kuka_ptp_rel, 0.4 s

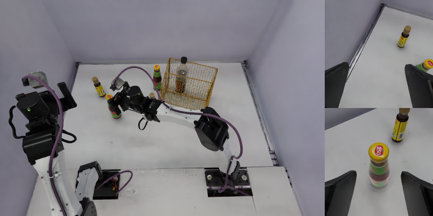R joints 57 119 94 9 0 0, 329 220 193, 50 82 -28, 85 -53 0, 68. L joints 18 44 75 -47 -2 0, 222 392 377, 90 35 -27, 36 -93 0, 84. Camera -168 2 950, 51 -1 -86, -1 -100 0

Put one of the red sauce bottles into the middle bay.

R: PTP_REL {A1 0.15, A2 9.40, A3 11.46, A4 -2.07, A5 0.09, A6 -0.02}
R: GRIP(67.6)
